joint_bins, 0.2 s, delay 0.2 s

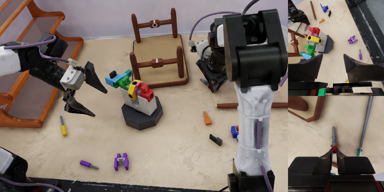R joints 6 115 77 -33 -12 -29, 405 -240 19, 28 24 -93, 61 -79 -2, 12. L joints -20 79 57 -48 55 84, 224 97 152, -12 -83 -55, -93 29 -23, 77. Camera -250 -196 701, 65 21 -73, 14 -98 -16

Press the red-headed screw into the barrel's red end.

128 129 128 127 128 128 0 128 128 128 128 128 128 222
